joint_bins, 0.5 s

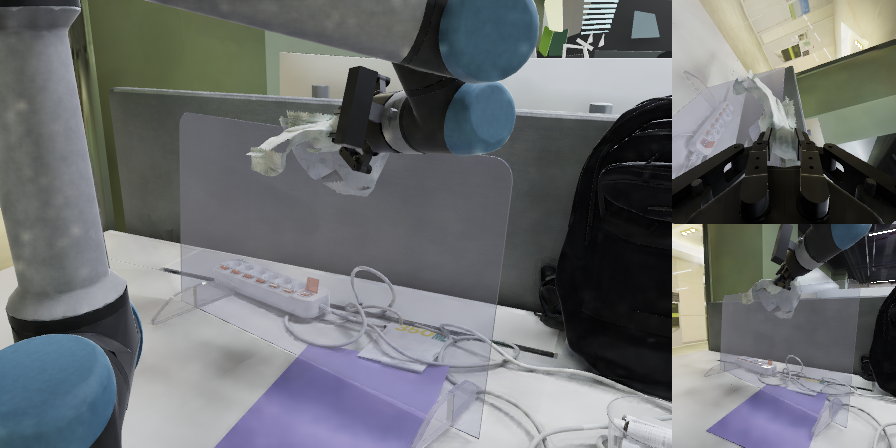R joints -234 -92 106 -41 -20 -226, 493 -51 425, 58 80 -16, 34 -6 94, 25. Camera -283 -409 555, 86 41 -31, 43 -90 0

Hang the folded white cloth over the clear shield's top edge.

128 128 129 126 128 128 1
